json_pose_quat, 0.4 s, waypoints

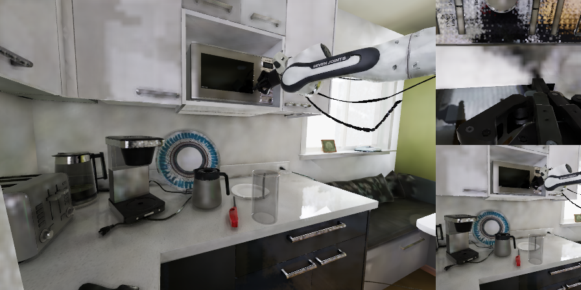R 790 175 607, 96 22 -16, -16 -4 -99, 0. Camera 49 668 368, 93 -35 -9, -35 -94 1
{"arm": {"position": [0.790, 0.175, 0.607], "rotation": [0.507, -0.597, 0.473, -0.404], "gripper": 0.000}}

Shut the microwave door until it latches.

{"arm": {"position": [0.788, 0.165, 0.613], "rotation": [0.509, -0.589, 0.473, -0.413]}}
